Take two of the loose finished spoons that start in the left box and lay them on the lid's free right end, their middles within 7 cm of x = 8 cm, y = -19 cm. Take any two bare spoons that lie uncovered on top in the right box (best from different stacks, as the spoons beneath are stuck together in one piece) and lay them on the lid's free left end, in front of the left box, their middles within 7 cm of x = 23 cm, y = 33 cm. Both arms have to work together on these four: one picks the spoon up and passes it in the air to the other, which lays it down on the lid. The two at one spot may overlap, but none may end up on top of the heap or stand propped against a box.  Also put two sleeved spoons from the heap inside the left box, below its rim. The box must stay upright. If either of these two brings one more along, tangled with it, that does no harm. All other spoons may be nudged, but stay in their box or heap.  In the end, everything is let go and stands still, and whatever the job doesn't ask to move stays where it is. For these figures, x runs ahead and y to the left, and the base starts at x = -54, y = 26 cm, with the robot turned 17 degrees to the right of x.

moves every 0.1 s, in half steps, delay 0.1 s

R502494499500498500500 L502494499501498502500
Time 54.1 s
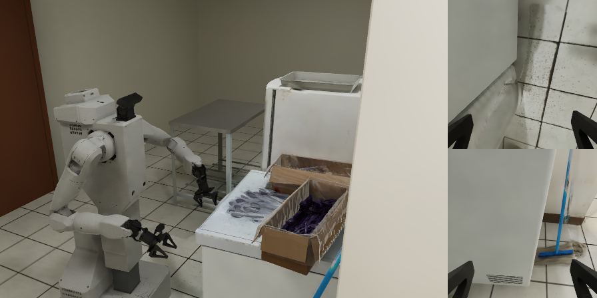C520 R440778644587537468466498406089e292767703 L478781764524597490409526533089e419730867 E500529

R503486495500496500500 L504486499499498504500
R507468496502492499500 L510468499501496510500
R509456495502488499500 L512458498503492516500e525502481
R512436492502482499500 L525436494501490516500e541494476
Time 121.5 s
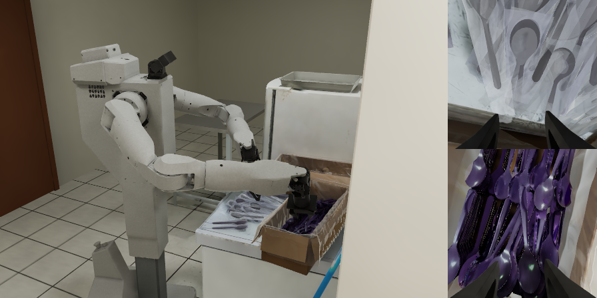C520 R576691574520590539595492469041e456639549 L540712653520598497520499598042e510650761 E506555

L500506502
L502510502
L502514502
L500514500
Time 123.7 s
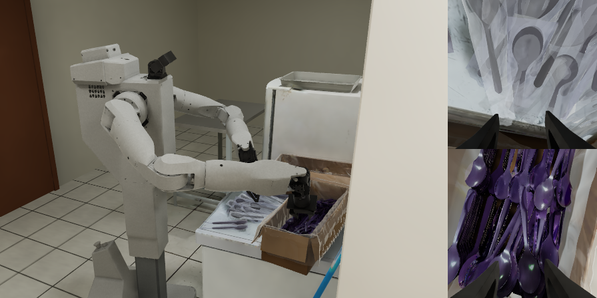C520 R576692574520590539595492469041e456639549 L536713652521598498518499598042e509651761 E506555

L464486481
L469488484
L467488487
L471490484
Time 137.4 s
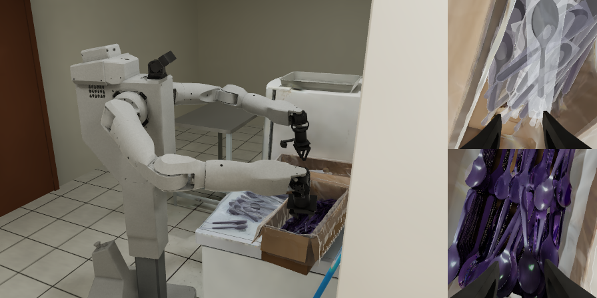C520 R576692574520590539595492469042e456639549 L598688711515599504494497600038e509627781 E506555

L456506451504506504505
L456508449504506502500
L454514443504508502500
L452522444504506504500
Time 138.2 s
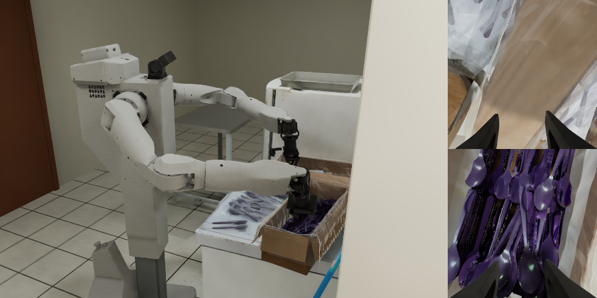C520 R576692574520590539595492469042e456639549 L583693694512599508500492600042e511630776 E506555

L450522446504508502500
L465516459504506502500
L463518459504506504500
L461518457504506502500
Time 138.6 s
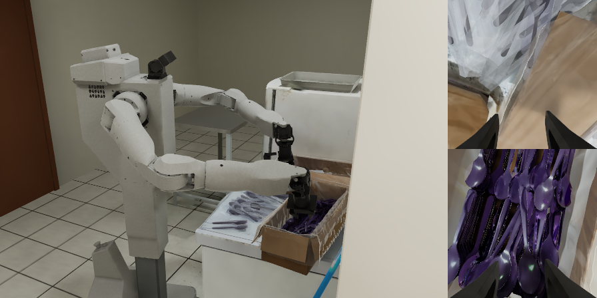C520 R576692574520590539595492470042e456639549 L576697685512599510504490599042e512632772 E506555

L452522448504506502500
L463516461504506502500
L463518459504506502500
L460518455504506502500
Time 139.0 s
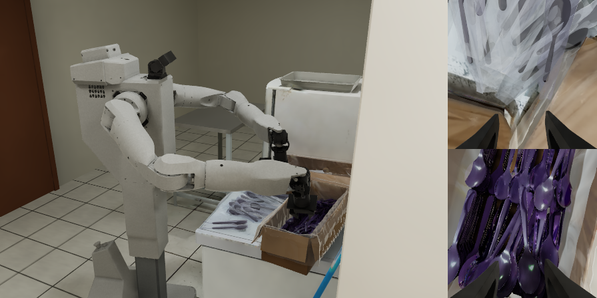C520 R576692574520590539595492470042e456639549 L568700677511599511508488599042e513634767 E506555

L452522448504508502500
L465516461504506502500
L463516459504506502500
L461518457504506502500
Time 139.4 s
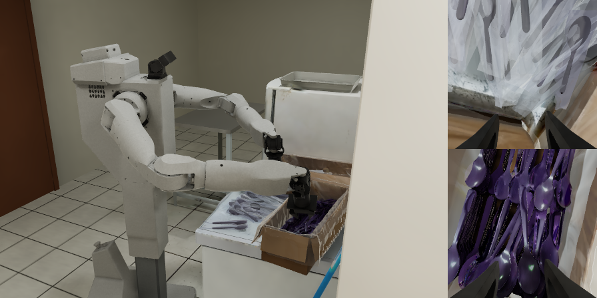C520 R576692574520590539595492470042e456639549 L561704669510599513511486598042e514636761 E506555

L456520453504506502500
L465516463504506502500
L472520472
L481520481
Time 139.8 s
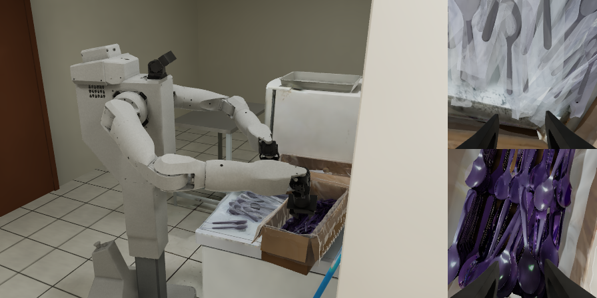C520 R576692574520590539595492470042e456639549 L555707662510598515515484598042e515638756 E506555

L485522485502502500500
L485522487
L487516485502502502500
L489510487
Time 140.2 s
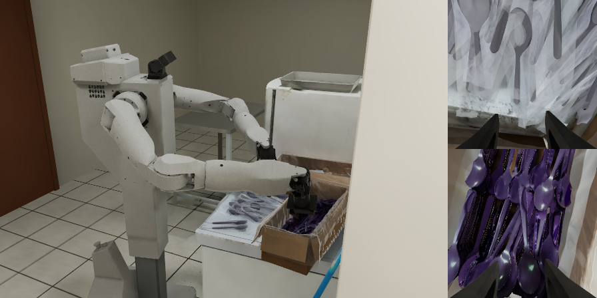C520 R576692574520590539595492470042e456639549 L553711660510598516515483597042e515640754 E506555

L494510494
L496514498e494516496
L498516500e494520498
L494518500
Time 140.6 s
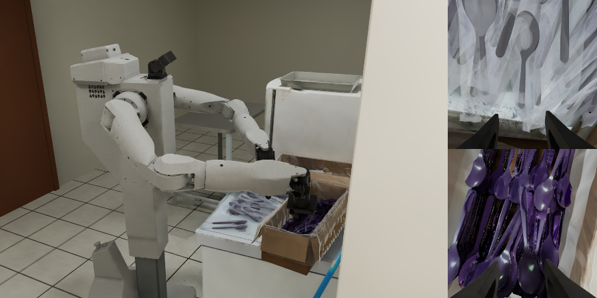C520 R576692574520590539595492470042e456639549 L552714659510598516515483597042e514642753 E506555

L496508500
hold
hold
hold
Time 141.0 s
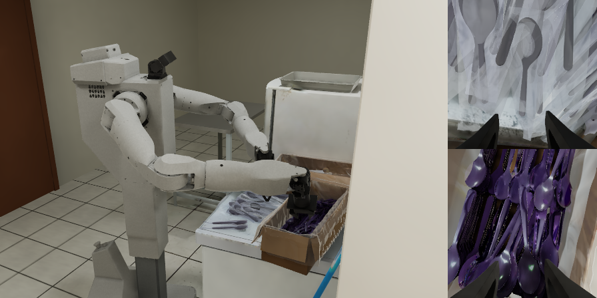C520 R576692574520590539595492470042e456639549 L551715660509598516515483597042e514644753 E506555

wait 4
L504506502
L506514504500502500500
L512534505502502500485
L514550505500502500485
L511560507500500500484
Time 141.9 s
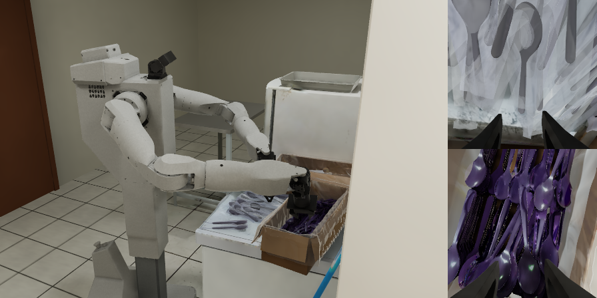C520 R576692574520590539595492470042e456639549 L555720660511598516516482597026e513646752 E506555

L507558510500500502494e481544493
L504542506e481542493
L496536504
L494524502
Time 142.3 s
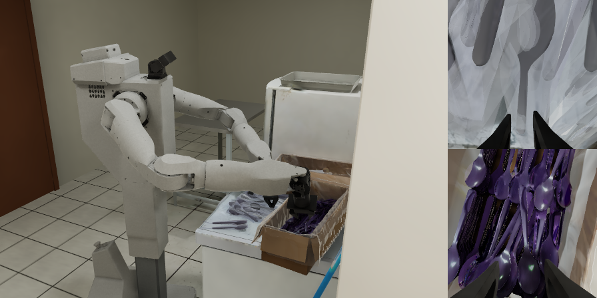C520 R576692574520590539595492470042e456639549 L556730662510598517516482597020e511652751 E506555

L500510498
L500504498
L500504500e492514499
L500502500500500500490e492514499
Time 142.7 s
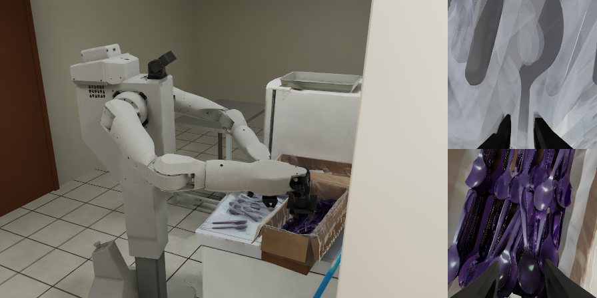C520 R576692574520590539595492470042e456639549 L557731662511598516517482597020e510654750 E506555

L494506502500500502490
L492506503502500502490
L496502500
L496502500
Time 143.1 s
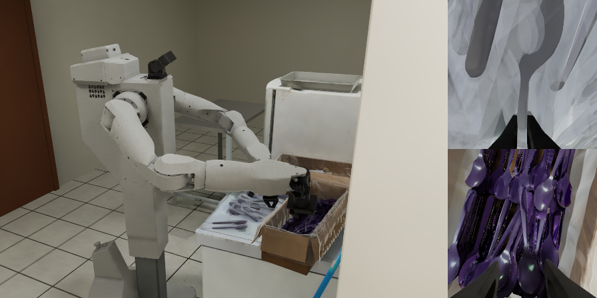C520 R576692574520590539595492470042e456639549 L557731662511598517516481597009e509655750 E506555

L496502500
L496502502
L496500502500500500492
L496500500500500500492
L498500502500500500493
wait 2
L498492500
L498486500
L500462500
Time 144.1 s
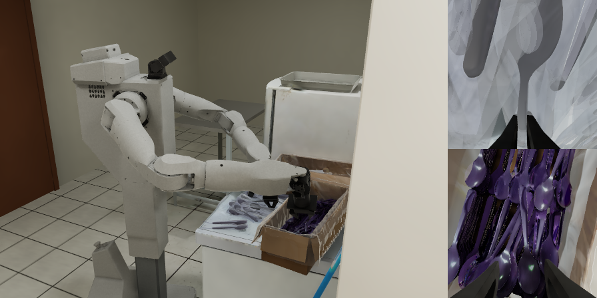C520 R576692574520590539595492470042e456639549 L557731661511598517517481597008e510655750 E506555

L502438500
L508412501
L518390501
L520388498
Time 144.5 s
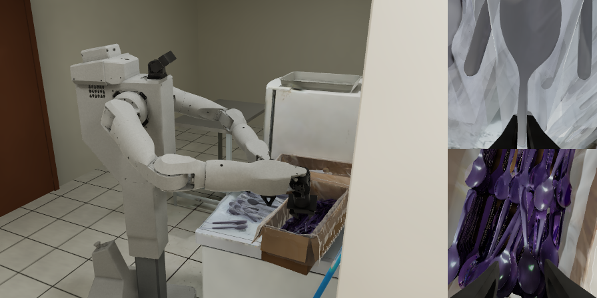C520 R576692574520590539595492470042e456639549 L554721662509598518518481597008e511650752 E506555

L516394499e525424512
L512422501e523428508
L514434501
L516454499
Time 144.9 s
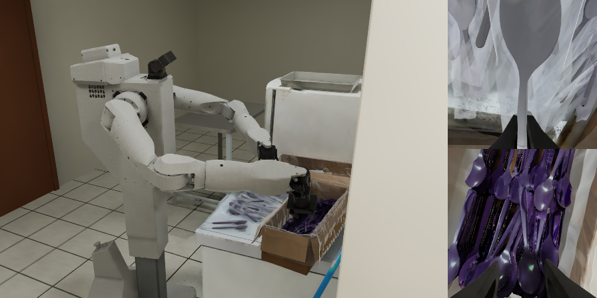C520 R576692574520590539595492470042e456639549 L556707661510598518517481597008e514642753 E506555

L508476499
L504488502
L504488502
L504488502
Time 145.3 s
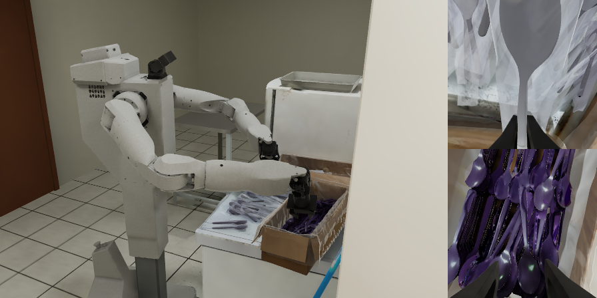C520 R576692574520590539595492470042e456639549 L556705661511598517517481597008e515640754 E506555

L504490502
L502492500
L502494500
L502494500
L500494498
L500496498
L500496500
hold
L500496500
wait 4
R502506502 L511490511498498500493
R504516504 L518486523
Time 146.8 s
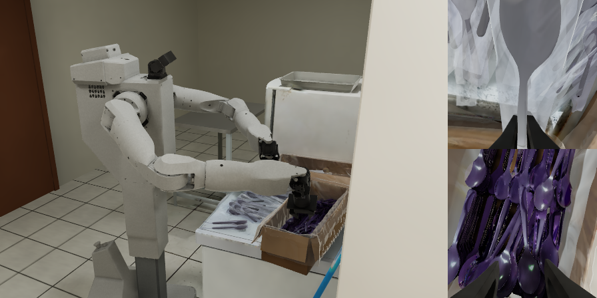C520 R576692574520590539595492469042e457640549 L556705662511598517517481597008e515639755 E506555

R509532507500498502485 L533478544498494500493
R509544511500496502485 L542472555496492498493e499462544
R509542513498496502492 L542470553496492498493e499460544
R509534513500496502495 L546464557496492496493
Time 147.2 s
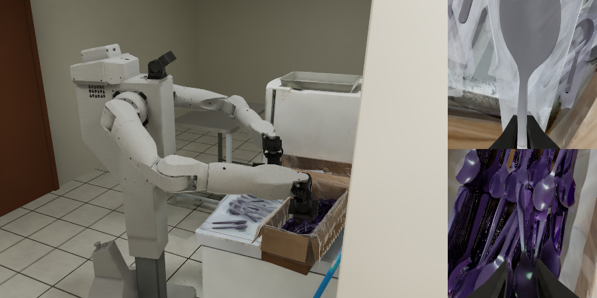C520 R577699575518590539595493471026e459642552 L563701671510598515513483598008e514636761 E506555

R509528511500498500495 L544466555496492498493
R509528509 L543470559496490498493
R502516506 L527482540498494498493
R502512504 L529482538496496498493
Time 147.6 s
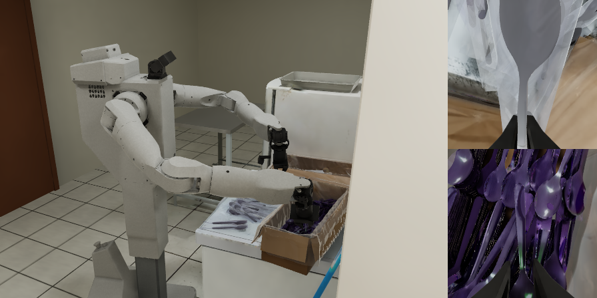C520 R579704577518590539596493472021e461644554 L570696681511598514507485599008e513632768 E506555

R502512506 L535476543496494498493
R505514508 L544468555496492498493
R500510506 L533476542498494498493
R500506504 L533480542496494498493
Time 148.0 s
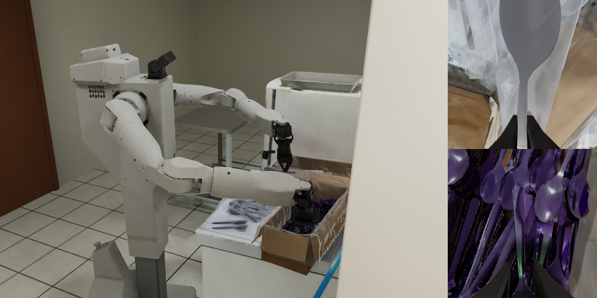C520 R579707578518590539596493472021e462645555 L577692689511599512503488599008e512630773 E506555

R500502502 L536484547496494498493e494476525
R502502502 L542480555496492498493e492476527
R500502502500498500492 L549480566496490498493
R500500500500498500492 L551488568496490496493
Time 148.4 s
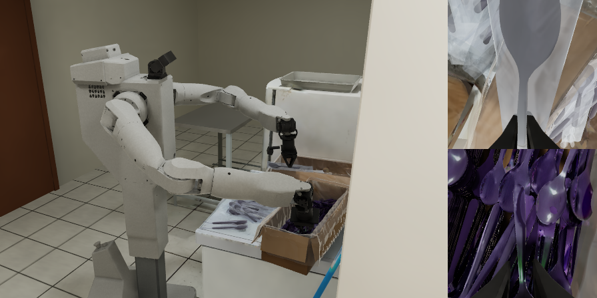C520 R580707578518590539596493472017e462645556 L584689698512599509499491600008e511627778 E506555

L549496566496490496493
L529498540498494498493
R500498500500500500493 L529500540498494500493
R500498500500500500493 L536500545496494498493
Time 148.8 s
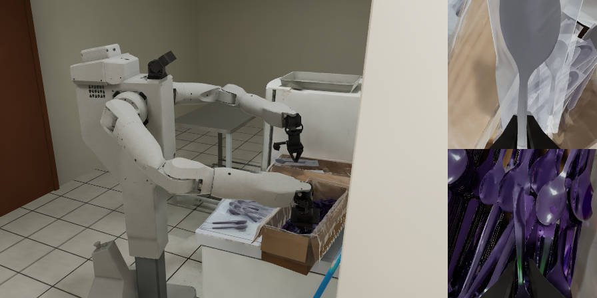C520 R580708578518590539596493473007e462645556 L591689708512599507494494600008e509627782 E506555

L547502559496492498493
L530502546498494498493
R500498502500500500494 L530504548498494498493
R500498500500500500494 L536506547496494498493
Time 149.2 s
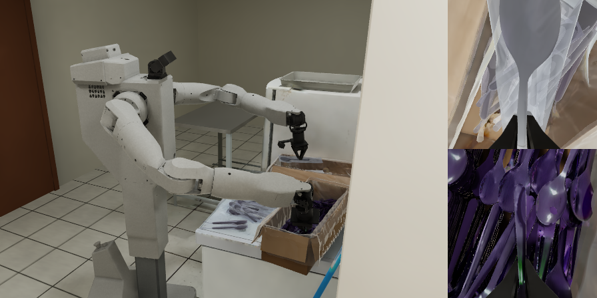C520 R580708578518590539596493473006e462645556 L598689717514599505489497599008e508627784 E506555

R500498500500500500495 L545506561498492498493
L529502542498494498493
R500490502 L527514536498494498493
R498484500 L535530537496494498493
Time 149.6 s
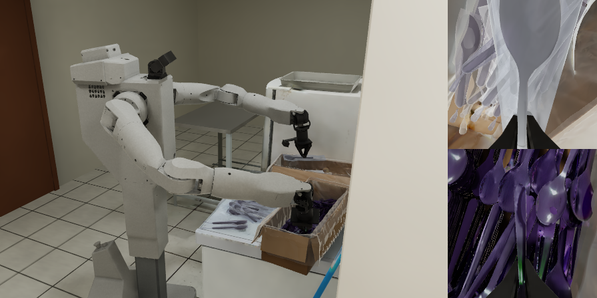C520 R580708578518590539596493473006e462645556 L605690726515599503485499599008e508628785 E506555

R500460498 L530552530
R502440498 L517564509
R504448496e498488494 L503546488
R506446494e498488494 L499532482
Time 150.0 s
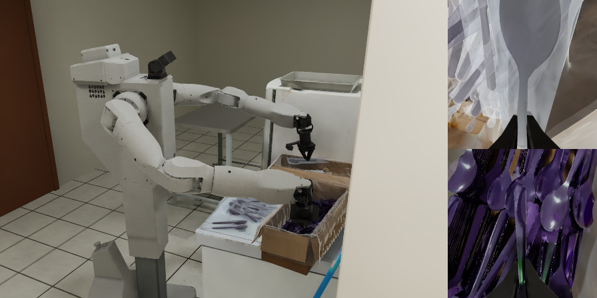C520 R580701580518590539596493474006e462644555 L610700732515599503481500598008e508631783 E506555

R500458498 L501520488
R494468498 L504514494
R500464496 L502514496
R502464496 L502512494
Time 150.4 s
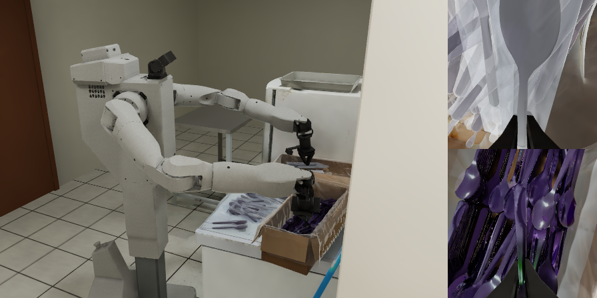C520 R580696580517590539596493474006e462642554 L611703731516599503482500598008e508633781 E506555

R502468496 L500510494
R502472496 L498508494
R500474496 L500506494
R500474496 L500506494
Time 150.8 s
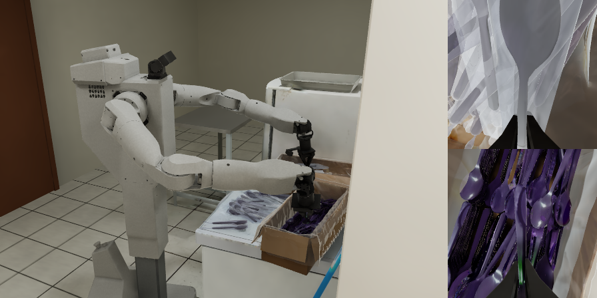C520 R580693580517590539596493474006e462641554 L611705731516599503482500598008e508633781 E506555

R502472498 L500506494
R502476496 L500506494
R502482498 L500504494
R500486498 L498502494
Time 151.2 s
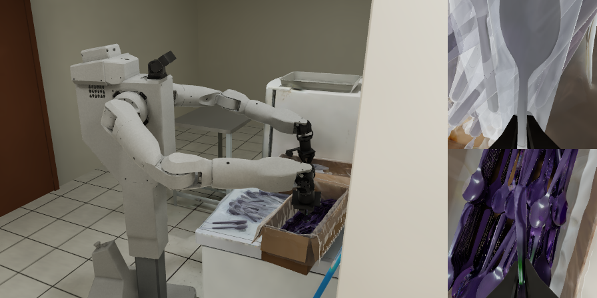C520 R580690580517590539596493474006e462640553 L611705731516599502482500598008e508634781 E506555

R500488498 L498502494
R500488498 L500502494
R500490498 L500500496
R500492498 L500498496
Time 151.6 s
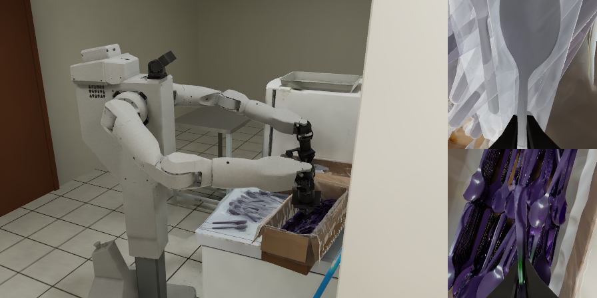C520 R580690579518590539596493473006e462640553 L611706730515599503482500598008e508634780 E506555

R500494500
R500496500
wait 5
R500496500
hold
hold
R497496508 L500496500500500500515
R491496517502502502495 L500496500500500500515
R481496538 L500496500500500500513
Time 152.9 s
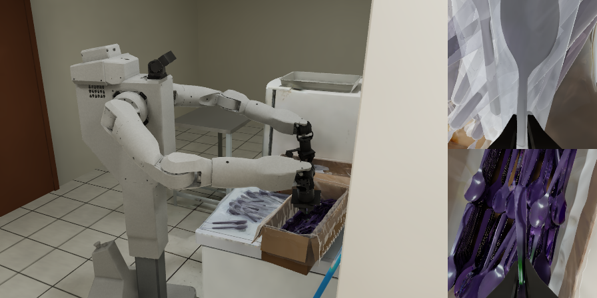C520 R579689581518590540596493473006e461640552 L611706730515599503482500598020e508634780 E506555

R474496550504502500495
R464500561506500500495 L500492502
R462502561506502502495 L498488502
R462502561506502502495 L494466502
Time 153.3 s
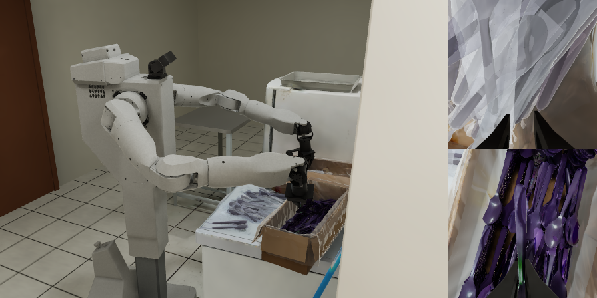C520 R573687592518589543596495471006e457641550 L610706730515599502482500598022e508633781 E506555

R465498563506502500495 L492444505
R463498563506502500495 L488424507
R462502559506502500495 L489412511500496500500
R475504538e486520499 L493436509
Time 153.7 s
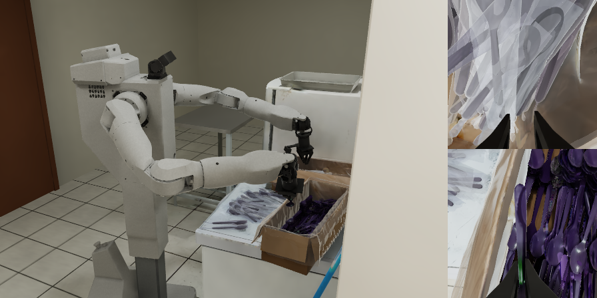C520 R567686605519586546595495469006e453644548 L607696730514599504483499599022e508630783 E506555

R475502540504500502495e488520503 L479454494496490506500
R470502552504502502495 L456460481497482514500
R463502567506500500495 L442468470494478521505
R463502565506500500495 L441472468494476521505
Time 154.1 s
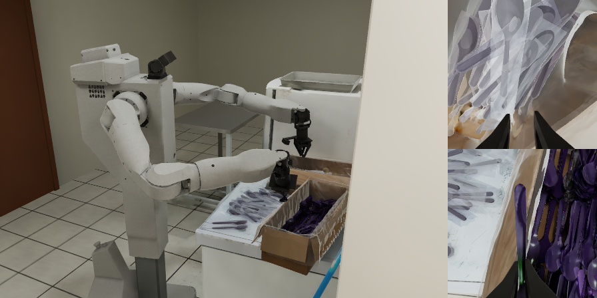C520 R561685614520585549595496468006e450647547 L599689726504600502472499596023e507627785 E506555

R475504542 L460480481495482512500
R477500542504500500495 L460480481495482512500
R476496548504502500495 L448480478493476517500e495478514
R477498542 L458482479493482515500e497476512
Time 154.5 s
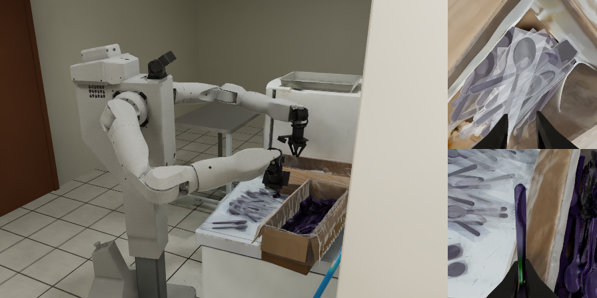C520 R557685623521583551594497467006e448650548 L589686720492600497458499591025e507626787 E506555

R475500544504500500495 L460476481493484513500
R474500550506504500495 L450472474489478515500
R473502544 L458480481491482513500
R473502544504500502495 L459484483493482513506
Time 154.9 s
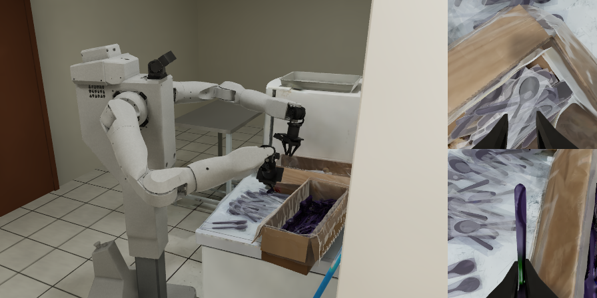C520 R551685632521582554594498466006e447653548 L580683714484598489447501585025e506624789 E506555

R474498552504502500495 L446484476489476517506
R475498546 L452488482491484515500e490484521
R474502550504498500495 L455488485491484513500e488484523
R474500552506502500495 L450478476487476515500
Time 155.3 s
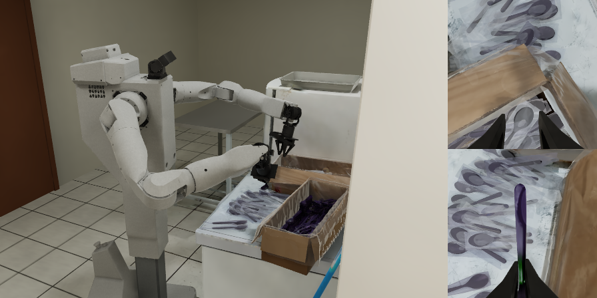C520 R547684640523580555593498465006e446656549 L571683710476595482436498577030e504624792 E506555

R475498544e500502502 L460472479489482511500
R474500548504500502495e502500504 L459482483489484511505
R474494550504502500495 L446482472485478513505
R483488539 L452490482489482513500
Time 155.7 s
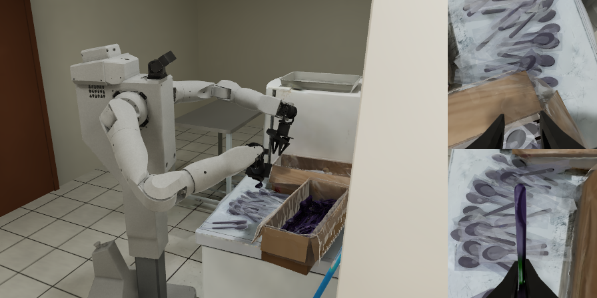C520 R543684648524579557593500462006e446658551 L562678703471590468426500567034e501624797 E506555

R476496548504498498495 L457492485489482511500
R470504556504500500495e503510510 L450484474485476511500
R473500546e504500506 L453484483487484511500
R473496546504500500495 L455488487489484509500
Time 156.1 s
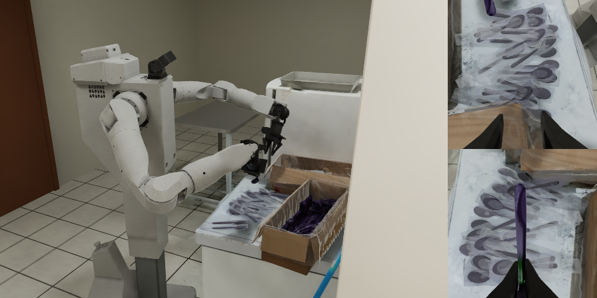C520 R536685658522577560593502464006e446661552 L552676698469585457418499558034e497626802 E506555

R483488541504502498495 L456486479487478509500
R477492544506500500495e507502508 L452484482487482511500
R475504544e506496504 L461490487488486507505
R482498531 L469492488490488505505
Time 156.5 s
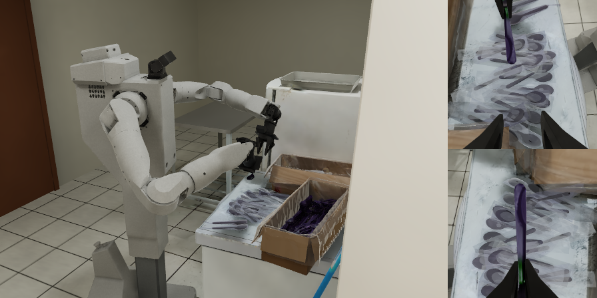C520 R532685666523575562593503462006e447663554 L545674693472579445411500546036e492627807 E506555

R494486523502502496495 L471490492492490505500
R494488523 L477492494494492504500
R490498521e510478493 L482492495494494504500
R489504517502498502495e511468487 L488492497496494502500
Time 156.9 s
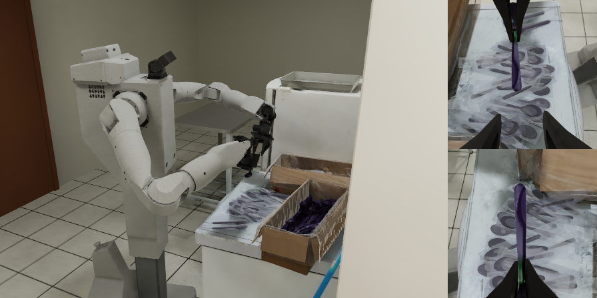C520 R531684670525574562592502461006e448663555 L540673691473575440409500542038e489629810 E506555

R495492510 L488492497496494502500
R508480501502502494495 L486490497494494502500
R499492510 L486492497494494504500
R493498513e511470491 L488494499496494504500
